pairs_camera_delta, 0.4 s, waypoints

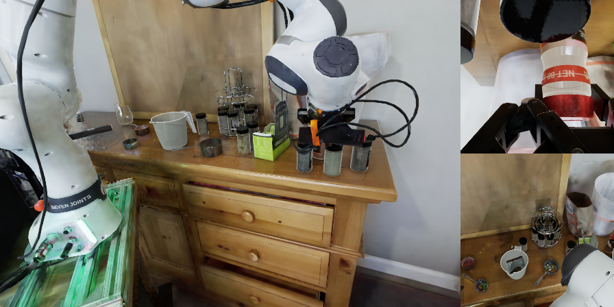R 274 -87 697, 30 19 93, -95 -5 32, 52. Camera 373, -11 -89 -44

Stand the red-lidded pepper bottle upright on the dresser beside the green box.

position x=+1 y=-1 z=-1 rotation rx=+0.0 ry=+0.0 rz=+0.0 grip=+24
